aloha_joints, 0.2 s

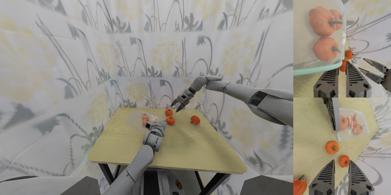R joints 3 -53 -72 -68 -7 30 66, 521 -236 136, 29 34 -89, 67 59 44, 58. L joints 73 6 44 -111 -82 -17 44, 409 -121 68, 82 -36 -45, 37 -27 89, 30. Base. Camera -126 24 593, 89 0 -46, 0 -100 -1
[1.275, 0.105, 0.767, -1.942, -1.433, -0.288, 0.767, 0.25, 0.056, -0.934, -1.253, -1.195, -0.126, 0.516, 1.150, 0.48, 0.000, 0.000, 0.000]

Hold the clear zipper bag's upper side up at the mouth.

[1.286, 0.098, 0.732, -1.946, -1.432, -0.251, 0.756, 0.07, 0.061, -0.916, -1.266, -1.142, -0.154, 0.614, 1.133, 0.49, 0.000, 0.000, 0.000]
